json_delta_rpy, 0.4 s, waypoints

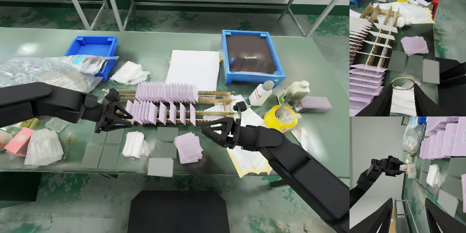R 416 -68 196, 29 94 -16, 13 -21 -97, 47. L 456 174 168, 5 -77 -64, -99 -13 8, 30. Base. Camera 217 24 618, 50 0 -87, 0 -100 0

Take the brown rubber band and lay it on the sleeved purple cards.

{"right": {"position": {"x": 6.4, "y": 53.3, "z": -2.1}, "rotation": {"roll": 8.5, "pitch": 5.2, "yaw": 5.1}, "grip": 0.50}, "left": {"position": {"x": -6.8, "y": -47.1, "z": 3.9}, "rotation": {"roll": -9.6, "pitch": -2.8, "yaw": -2.5}, "grip": 0.25}}
